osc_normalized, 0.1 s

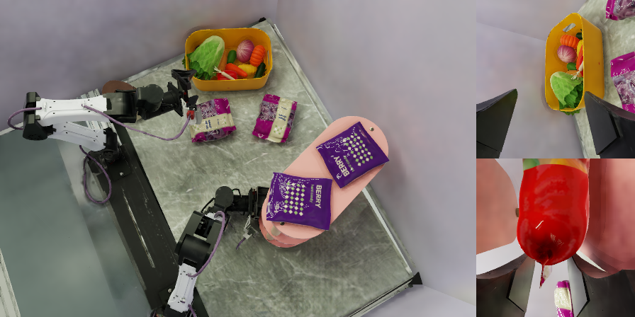R 450 -103 74, 88 -48 -4, -3 3 -100, 39. L 351 278 289, 95 7 -31, -23 -50 -84, 84. Camera 220 -285 1372, 13 26 -96, 90 -45 0

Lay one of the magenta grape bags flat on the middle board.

[-0.039, 0.031, 0.022, 0.000, 0.000, 0.000, -0.28, -0.059, -0.015, -0.095, 0.037, 0.025, 0.035, -0.96]
